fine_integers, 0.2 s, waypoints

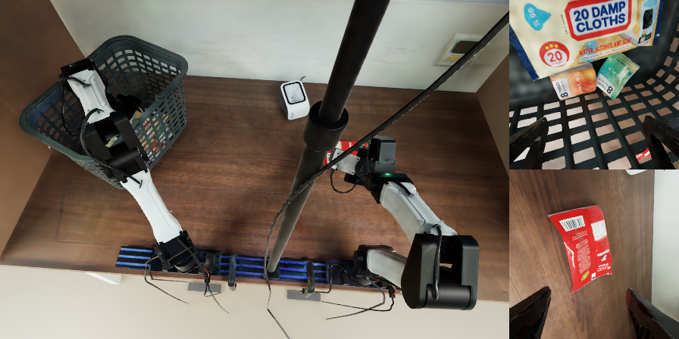R 319 -230 122, 71 5 -71, 70 -21 68, 63. L 369 450 163, 19 -27 -95, 87 -40 29, 85. Camera -191 47 913, 50 3 -87, 7 -100 1
31859,-23020,12151,19645,16264,8581,6292,36915,44959,16315,23805,14921,283,8500

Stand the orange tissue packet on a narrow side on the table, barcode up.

31120,-18887,14493,22664,14588,11319,6424,36751,45665,11178,23056,18111,-2541,8556
